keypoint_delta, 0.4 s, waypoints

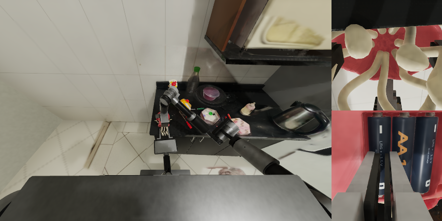R -15 594 391, -4 96 27, -9 -27 96, 3. L -9 641 326, -9 -7 99, -100 0 -9, 52. Base. Head 0 52. Camera 665, 0 78 63, 100 0 0

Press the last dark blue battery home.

R499498500506511462498489538 L499499500536502503468502497 B500500500 E500499
